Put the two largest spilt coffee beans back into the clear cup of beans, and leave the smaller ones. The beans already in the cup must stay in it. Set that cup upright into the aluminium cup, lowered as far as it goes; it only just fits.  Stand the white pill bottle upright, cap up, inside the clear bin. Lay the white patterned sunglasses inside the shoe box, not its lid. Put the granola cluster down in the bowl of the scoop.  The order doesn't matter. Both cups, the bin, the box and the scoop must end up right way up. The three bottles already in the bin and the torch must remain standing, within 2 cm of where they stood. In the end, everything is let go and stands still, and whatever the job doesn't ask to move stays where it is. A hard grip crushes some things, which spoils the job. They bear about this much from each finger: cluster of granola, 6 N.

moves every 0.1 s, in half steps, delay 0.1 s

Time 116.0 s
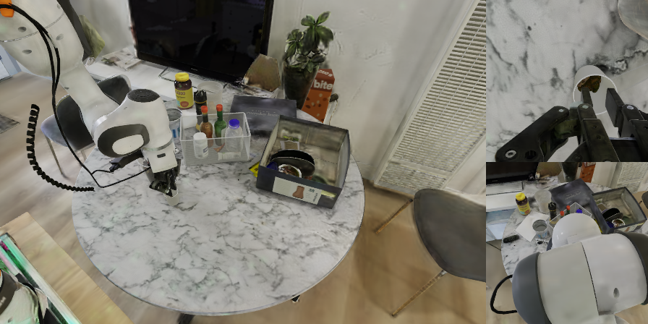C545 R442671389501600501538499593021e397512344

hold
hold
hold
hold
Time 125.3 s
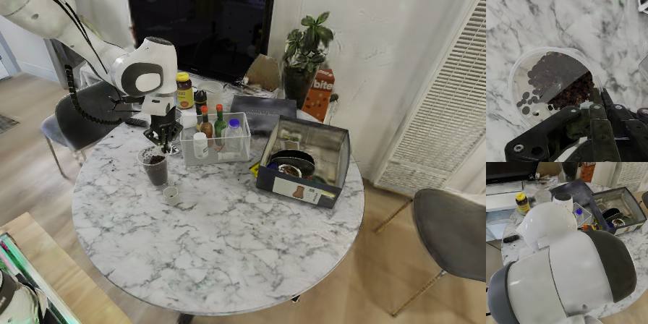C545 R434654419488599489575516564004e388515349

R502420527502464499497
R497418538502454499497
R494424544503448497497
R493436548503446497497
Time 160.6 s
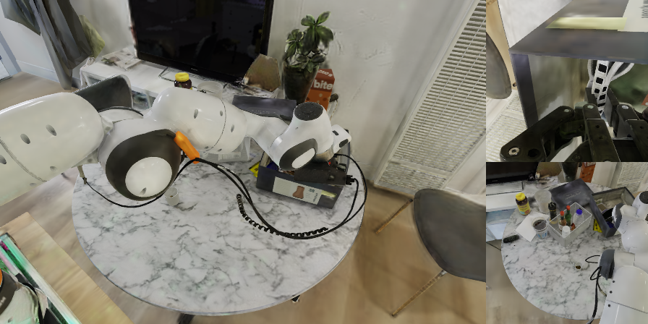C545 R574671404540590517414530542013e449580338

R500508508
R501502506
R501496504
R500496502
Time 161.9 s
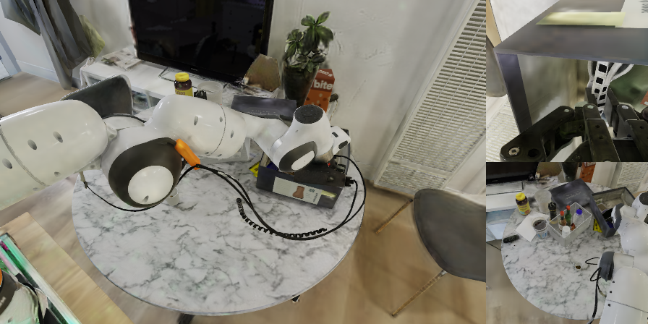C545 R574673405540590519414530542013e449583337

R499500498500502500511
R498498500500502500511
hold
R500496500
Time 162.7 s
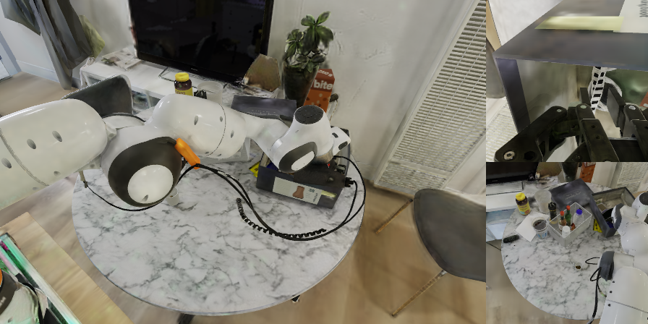C545 R573673405540590519414529542024e449583337

hold
hold
hold
hold
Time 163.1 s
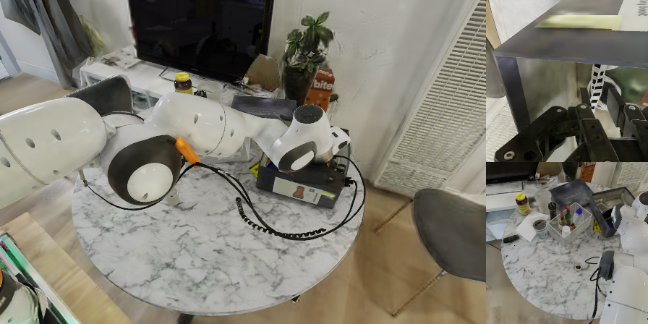C545 R573673405540590519414529542024e449582337

hold
hold
R502478500
R502458500
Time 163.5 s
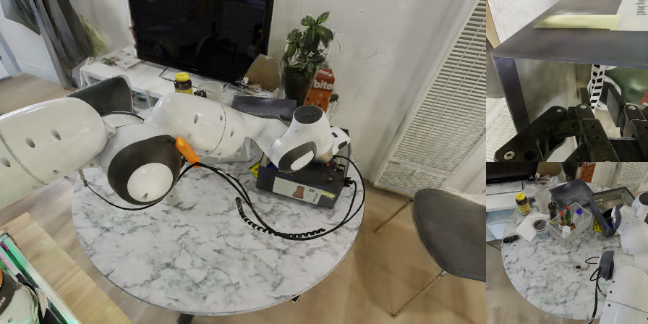C545 R573673405540590519414529542024e449581338

R500424498
R499398498
R488388491494498507500
R475390484493498513500
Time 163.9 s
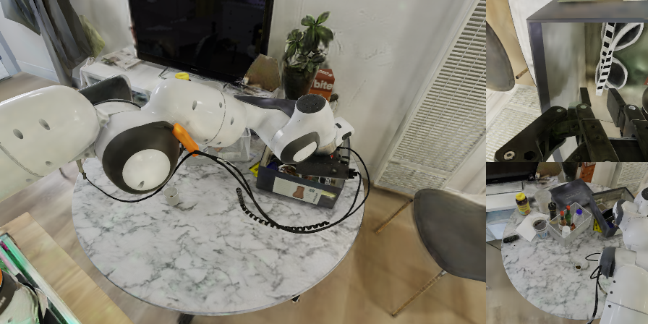C545 R575662406542589520415530543024e449574338

R444396466488498524500
R423398453485496529500
R410412445484496531500
R406424444485494527500
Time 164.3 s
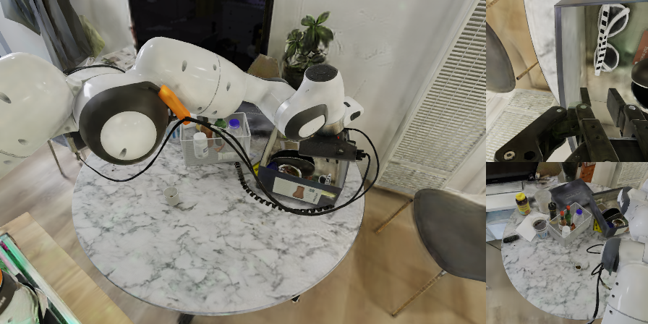C545 R571646403534592517414524544024e447558338

R426454457489494520500
R447480471491492512500
R467498482492492508500
R480508489493492504500
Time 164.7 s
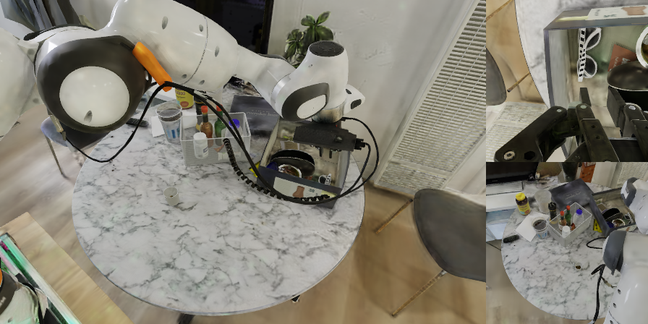C545 R562637398526596513412518544024e443544336

R489508493495492503500
R495502495495492503500
R499498496496492501500
R500494498
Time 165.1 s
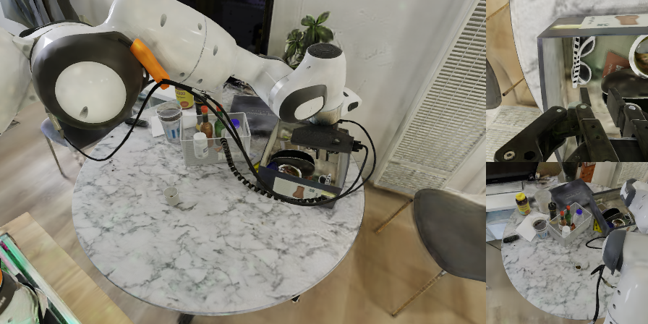C545 R560639397524596512411517542024e443543336

R502494500
R504496501
hold
R504502501
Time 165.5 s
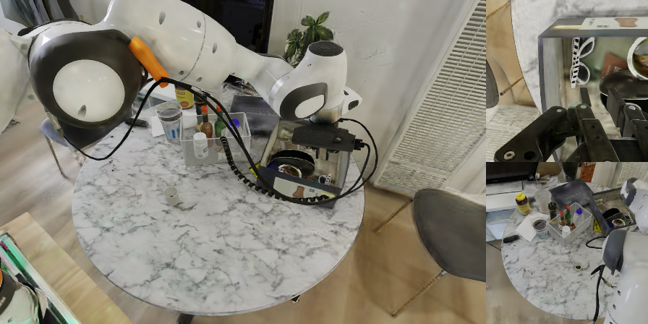C545 R560638397524596512410517540024e442543336

R504502501
R504502501
R504502501
R503502503
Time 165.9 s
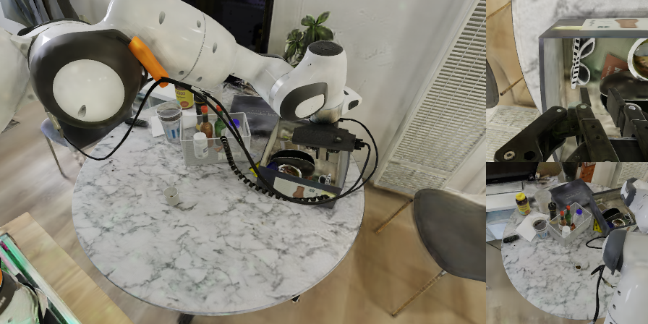C545 R560638397524596512410517540024e442543336

R503502503
R503502503
R504502501
R504504501
R504504501
R504504501
R502504500
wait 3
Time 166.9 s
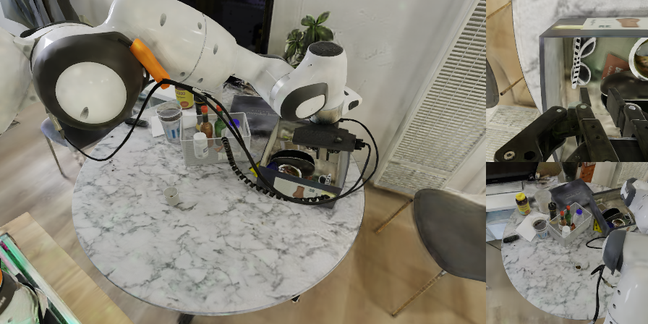C545 R560639397524596512410518539024e443543336

done
